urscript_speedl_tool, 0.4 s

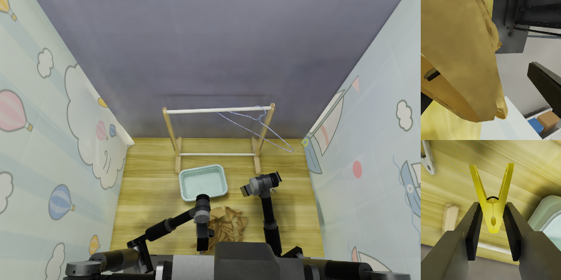R 182 1171 345, -9 97 21, -92 0 -40, 17. L -57 1219 105, -6 90 -43, 9 -43 -90, 66. Camera 1307, -1 89 45, 100 1 0

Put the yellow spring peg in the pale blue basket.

speedl(in_tool([0.000, 0.000, 0.000, 0.00, 0.00, 0.00]), a=5) # right
rq_move(219) # right
speedl(in_tool([0.001, 0.017, -0.052, 0.00, 0.00, -0.01]), a=5) # left
rq_move(0) # left
